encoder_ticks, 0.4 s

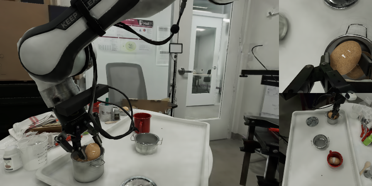R joints 21 72 -11 -55 3 105 26, 647 155 77, -34 -20 -92, 14 96 -26, 54. Camera 350 485 331, 39 -90 -18, -92 -40 1
2291,2871,1928,1421,2081,3238,2345,54

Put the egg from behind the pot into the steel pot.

2291,2867,1929,1418,2077,3236,2350,14
